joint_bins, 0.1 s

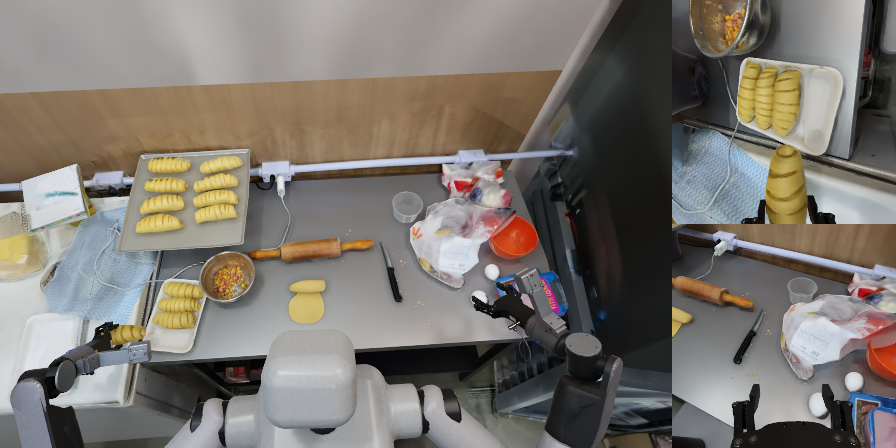R joints -64 46 106 -123 48 59 71, 259 -421 228, 75 33 -57, 41 -91 1, 70. L joints 77 45 -99 -117 -6 -15 -78, 234 540 131, 57 4 -82, -82 -6 -57, 47. Camera -97 -18 1144, 54 -3 -84, -6 -100 0

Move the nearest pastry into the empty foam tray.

128 128 128 128 128 128 128 255 130 136 129 147 131 119 130 161
